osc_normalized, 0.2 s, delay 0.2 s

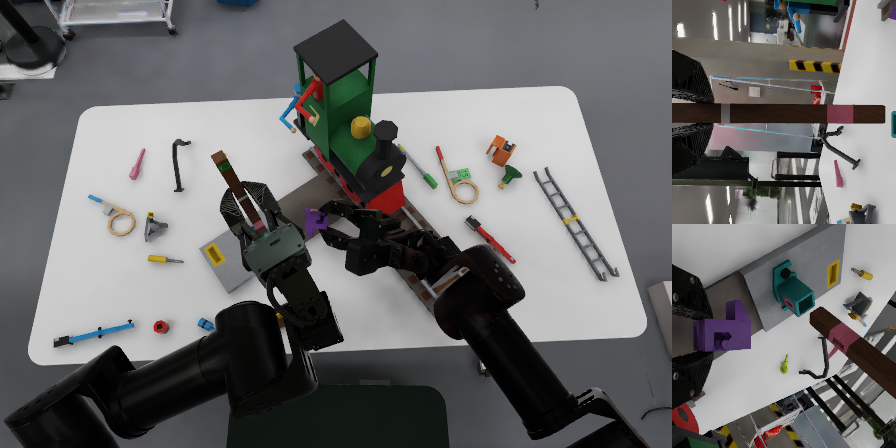R 504 24 67, 48 73 -48, 78 -11 62, 28. L 468 146 264, 84 52 -18, -54 84 -4, 18. Camera 161 -12 856, 39 1 -92, 0 -100 -1

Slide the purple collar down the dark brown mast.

[0.000, 0.000, 0.000, 0.000, 0.000, 0.000, 1.00, 0.001, 0.004, -0.040, 0.022, 0.002, 0.021, 1.00]
